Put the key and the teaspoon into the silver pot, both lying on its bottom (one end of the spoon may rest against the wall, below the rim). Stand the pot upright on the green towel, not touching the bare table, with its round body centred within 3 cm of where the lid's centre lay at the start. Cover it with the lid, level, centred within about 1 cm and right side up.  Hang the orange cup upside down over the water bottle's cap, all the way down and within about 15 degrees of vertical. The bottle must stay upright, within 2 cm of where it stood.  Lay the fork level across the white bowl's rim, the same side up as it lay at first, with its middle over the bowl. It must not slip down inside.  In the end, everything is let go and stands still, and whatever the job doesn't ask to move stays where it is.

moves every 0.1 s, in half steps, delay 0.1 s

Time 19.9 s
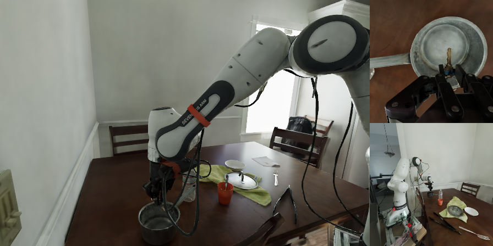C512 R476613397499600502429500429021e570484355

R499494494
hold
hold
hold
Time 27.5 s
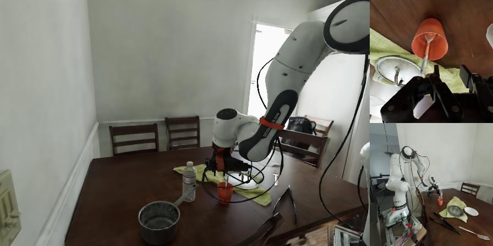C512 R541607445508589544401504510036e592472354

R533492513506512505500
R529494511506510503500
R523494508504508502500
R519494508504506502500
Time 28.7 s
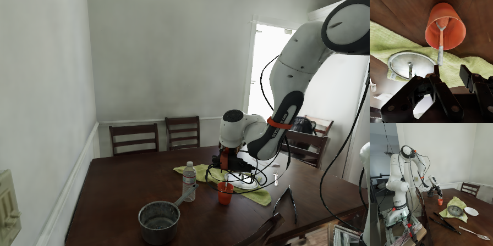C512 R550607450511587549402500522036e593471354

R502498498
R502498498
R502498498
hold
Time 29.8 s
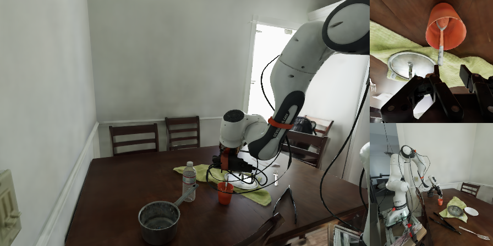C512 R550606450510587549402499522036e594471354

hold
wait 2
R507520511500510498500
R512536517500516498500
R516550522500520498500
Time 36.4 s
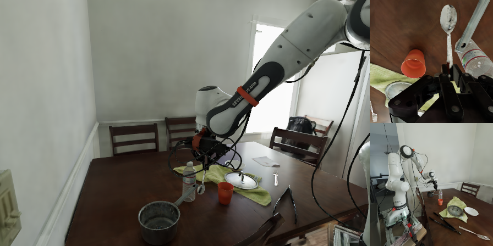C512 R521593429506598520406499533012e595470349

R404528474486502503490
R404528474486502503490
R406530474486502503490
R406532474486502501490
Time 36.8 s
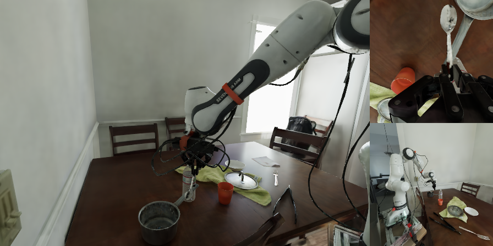C512 R508595421503599511406499533012e589472349

R404536476484504502490
R406538476484504502490
R428534493490504501490
R436536500492502499490
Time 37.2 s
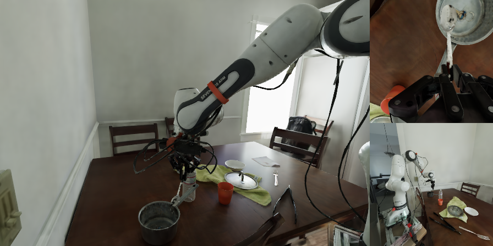C512 R496597412500600501406499533012e583475349

R441534502492504499490
R444534500492504499490
R447532503492504499490
R453532505494504499490
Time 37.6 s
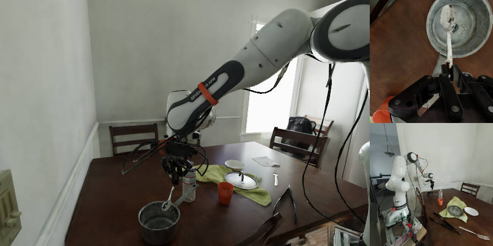C512 R490600408498600496405500533012e578478350

R459530510496504500490
R465528513496504500490
R468528515
R470526515496504498490
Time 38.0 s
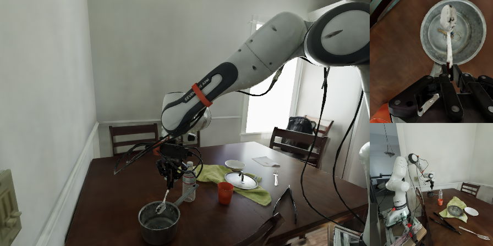C512 R485601406497600493405500533012e575479351

R471526513
R471528513496504498490
R476526516
R480524520
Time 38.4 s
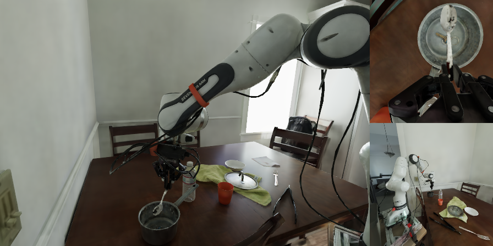C512 R483602404497600491405500532012e574480351

R486522523
R486522523
R488522523
R486522521
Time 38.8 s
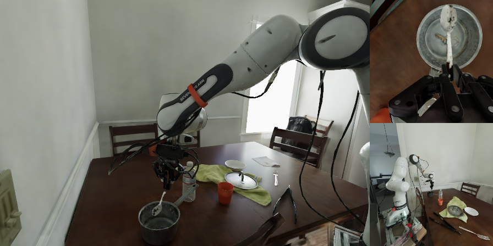C512 R482602405497600491405500533012e573481352

R488520519
R491516513
R493508507
hold
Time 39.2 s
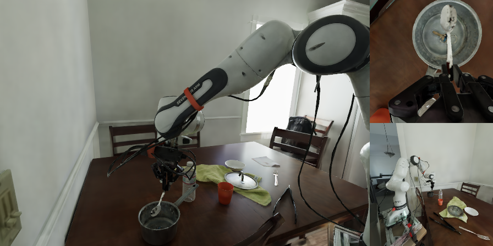C512 R481605407498600491406501533012e571483353

R500494498
R502492496
R504494496
R504496496
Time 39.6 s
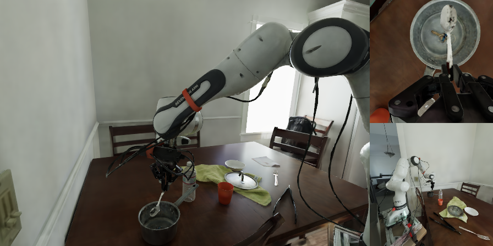C512 R480605408498600491406501533012e570484353

R504496496
R504496496
R504496496
R504496496
R504496496
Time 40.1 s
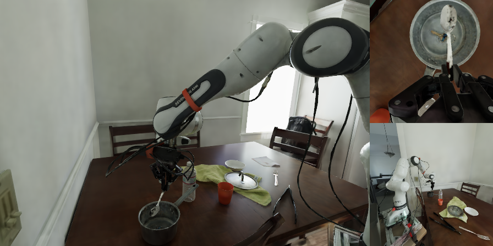C512 R480605408498600491406501534012e570484353

R504496496
R506498497
R506500497
R506502497
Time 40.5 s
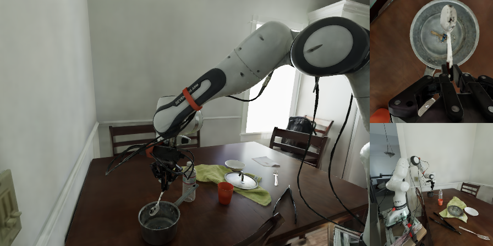C512 R480605407498600491406501534012e570484353

R504502498
hold
hold
hold
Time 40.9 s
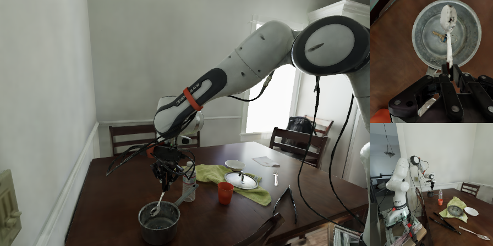C512 R481605407498600490406502534012e570484353

hold
R498530502
R498560502
R498582504
R493596507
R489596511
R487586513
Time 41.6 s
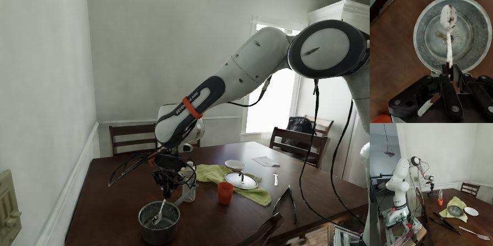C512 R483613405499600491406502535012e568486354

R486572515
R484558515502496504490
R484544515501496506490
R484536515499496506490
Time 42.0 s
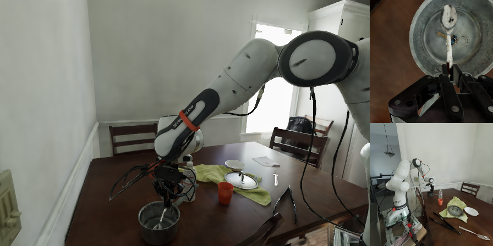C512 R483622406500600492407503536012e564489355

R485534513500496504490
R487534513500496504490
R487536513500496504490
R485538513500496504490
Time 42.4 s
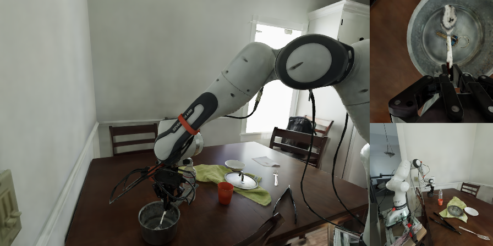C512 R483625406499600492407502536012e563491355

R486538515500494504490
R484532515500494504490
R484524515500496504490
R482520514500496504490
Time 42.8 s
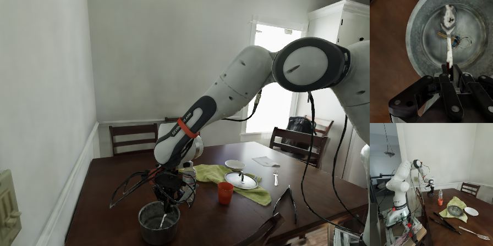C512 R483628405499600491407503536012e562492356

R482516514500496504490
R482516514500496504490
R482516514500496504490
R484516515500496504514
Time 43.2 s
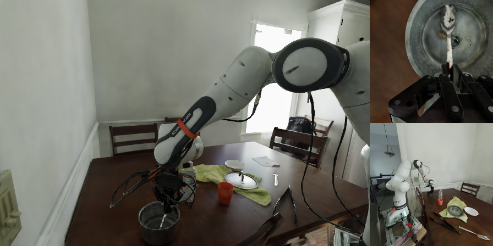C512 R483628406499600491407502536012e562492356

R487512511500496502511
R491508507500498502511
R494502503
R498498500
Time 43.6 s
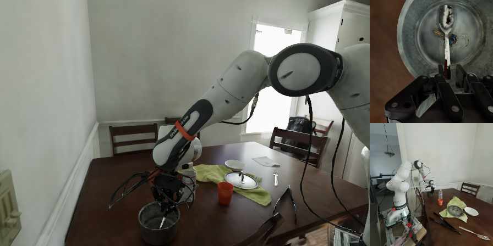C512 R481630407498600491406501534023e561494357

R500496498
R502496496
R504498496
R504498498
R504498498
R504498498
R504498498
R504498498
R504498498
R504498498
R504498498
R504498498
R504498498
R504498498
R504496498
R502496498
R502496498
R502496498
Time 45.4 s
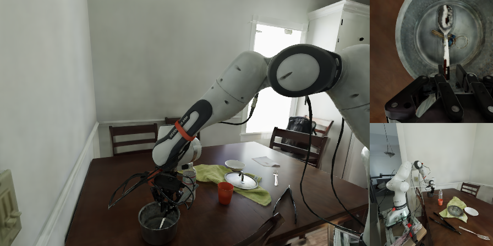C512 R481630407497600491406501534023e560494357

hold
hold
hold
hold
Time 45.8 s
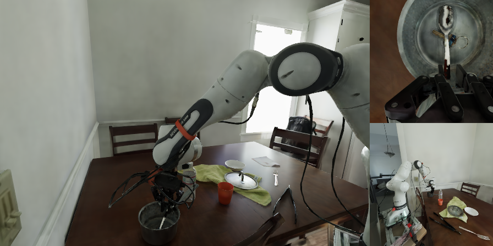C512 R481630407497600491406501534023e561493357

hold
R496482498
R495462493
R505422490
R517388488
R550402499503500494500
R579428512503502492500
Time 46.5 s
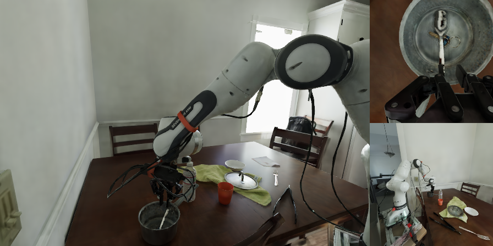C512 R480621407495599491406498534023e565490356

R600462522505502490500
R610486527505502490500
R609496531505502492500
R603496536505500494500
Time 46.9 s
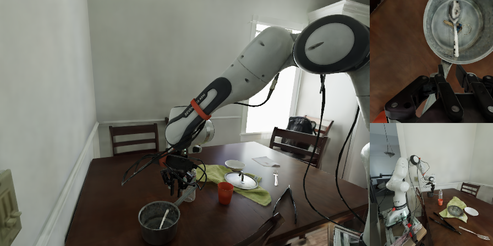C512 R492614411497600493406499535023e573482354

R600494540504498496512
R598492542506498497512
R596490542506498497510
R595490540506498497500
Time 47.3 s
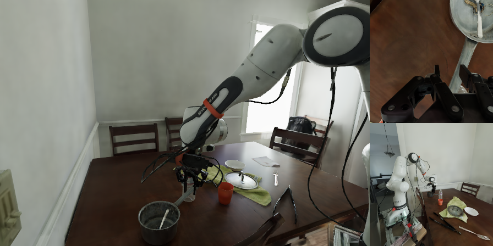C512 R507614416498600494407500537035e578478354

R595490538506498497500
R593490539506498497500
R594490542506498497500
R594490542506498499500
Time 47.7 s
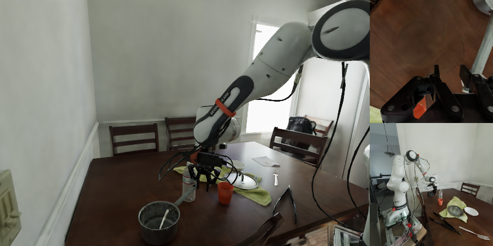C512 R521613422499600496407501537036e584475355

R592490543506498499500
R592490543506498499500
R592490545506496497500
R592490545506496497500
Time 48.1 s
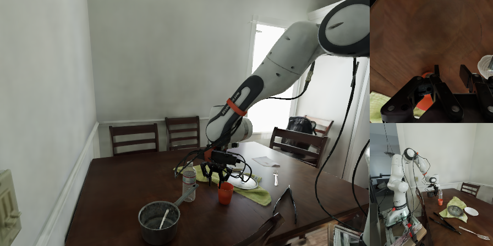C512 R534613428500600498408500538036e589473355

R590490547506498497500
R590492549506498497500
R590492549506498497500
R589494551506498497500
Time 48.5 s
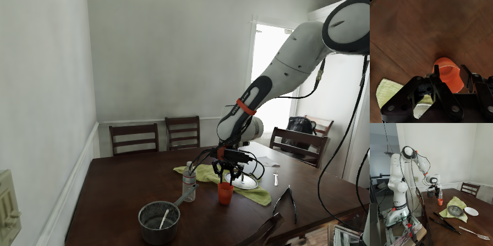C512 R548613434501600500408501538036e594472356

R587494553506498499500
R587494555506498499500
R587494557506498497500
R587496559506498497500
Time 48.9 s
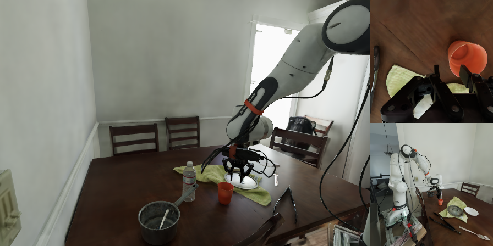C512 R561613441501600502408500539036e597471358

R585496559506496497500
R584498561506496497500
R586500563506498497500
R586504565507498495500
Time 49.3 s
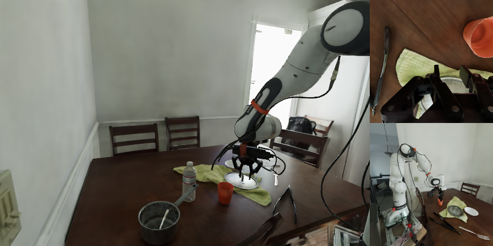C512 R574612448501600505408499539036e600471359

R584508569507498495500
R583512573505498494500
R581514576505500494500
R582514583505500494500
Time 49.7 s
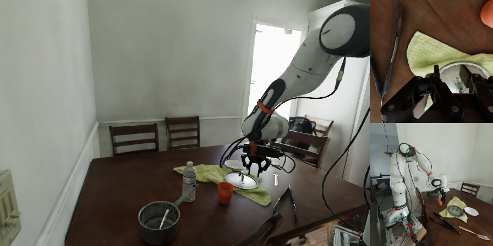C512 R587612454502600507408499539036e602472362

R582514589505500494500
R581516591505498492500
R581516591505498492500
R579518590505498492500
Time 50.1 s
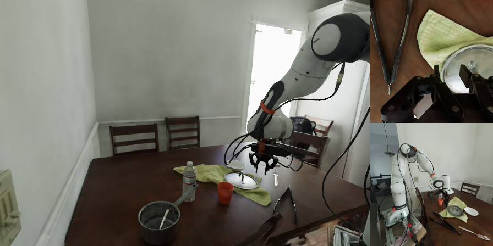C512 R599613462502600509408498540036e602474366

R577520590505498492500
R577520590505498494500
R577520590505498494500
R577520590505500494500
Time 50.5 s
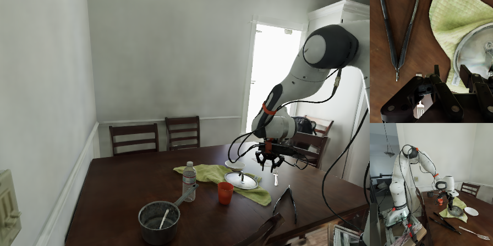C512 R611614471503599511409499541036e602477372

R577520592505500494500
R577520592505498494500
R575522590503498494500
R553520574
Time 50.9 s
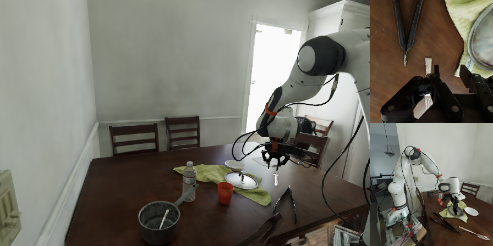C512 R623615480505599514409499542036e603480379

R548520567
R540518562500498498500
R538518560
R537516556
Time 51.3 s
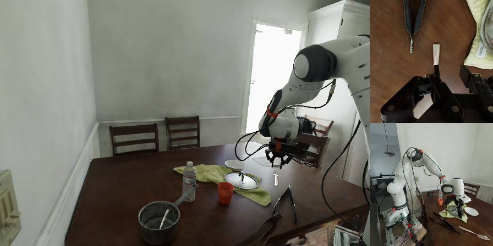C512 R631616486506599516409499542036e605484384

R531516549
R524514545498496498500
R518514540
R514514538
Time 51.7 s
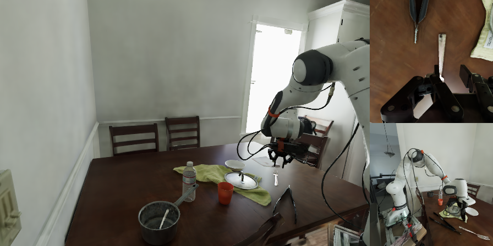C512 R636617490507598517409499542036e606486387

R515514536
R515514536
R515514534
R509512531
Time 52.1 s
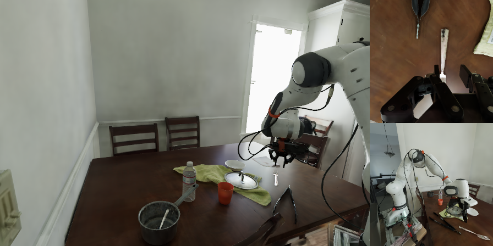C512 R639617492508598517409500542036e607487388

R505512527
R500512524
R498512522
R498510522
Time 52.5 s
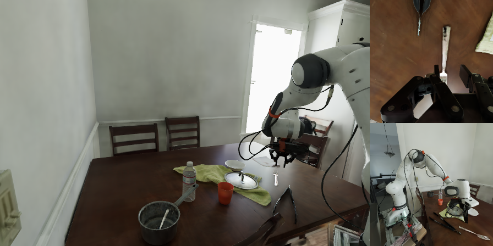C512 R640617493508598517409500542036e607488389

R500510522
R502508522
R502506520
R501502514
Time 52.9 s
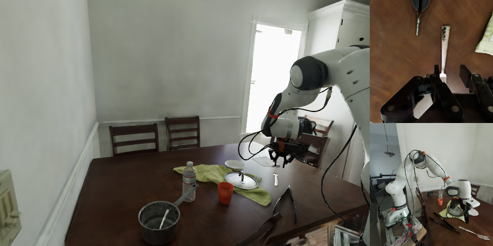C512 R639619494507599515409500541036e607489391

R499498506
R498496502
R498496498
R498496496
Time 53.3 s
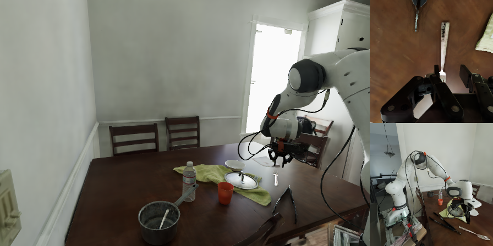C512 R640619496507599515409500541036e607491392

R498496496
R499496494
R499496494
R499496494
R499496494
R499496494
R499496494
R499496494
R499496494
R499498494
R498498496
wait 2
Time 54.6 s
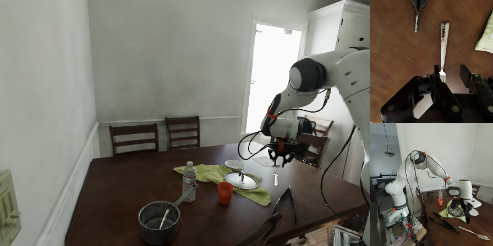C512 R639619496507599516409500541036e607490392

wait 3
R503530510
R506558519
R510576525
R517590530
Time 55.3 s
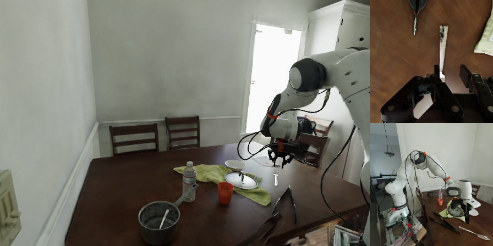C512 R638621495506599515409499541036e607491392

R520590538
R520582542
R518572542504502496500
R516560542506500497500
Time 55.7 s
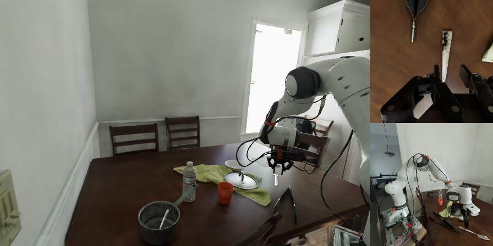C512 R639631495506599513409500541036e607496397

R514544538506500499500
R515538536
R515534534
R515536532
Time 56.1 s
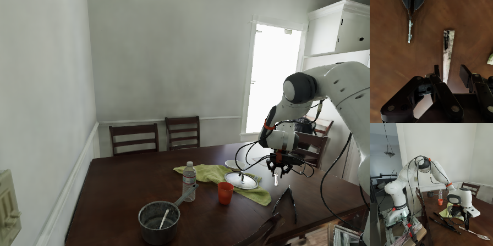C512 R639636496506599514409500541036e608500400

R513538529
R513540529
R513538529
R513532529
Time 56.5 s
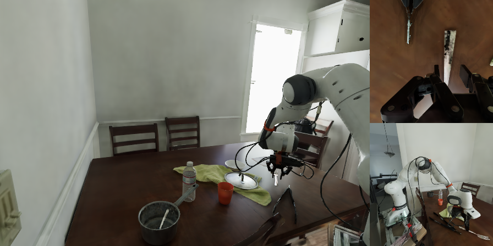C512 R640639497506599514409500541036e608502401

R513526529
R513522527
R511520527
R512518525
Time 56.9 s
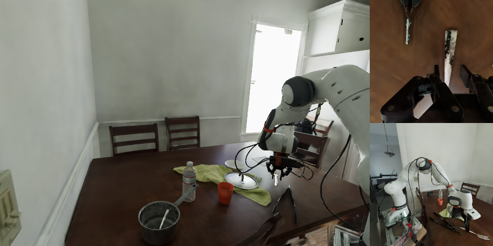C512 R640640497506599514409500541036e608503402

R512518525
R510518521504500496464
R509514515502500498464
R503510510500500498467
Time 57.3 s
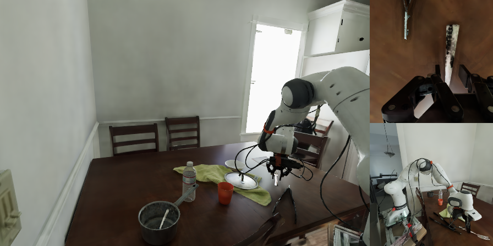C512 R641642499507599516409500541028e609505403

R499502506500500500477
R498498502500500500486
R498498496500500500488
R499498494500500500488
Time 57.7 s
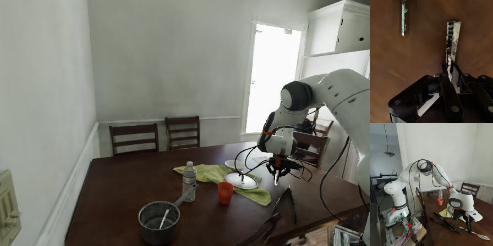C512 R641643501507598516409500541012e609507404

R499498494500500500488
R499498494
R499498494
R499498494
R499498494
R499498494
R499498494
R499498494
R499498494
R499498494
R499498494
R499498494
R498498496
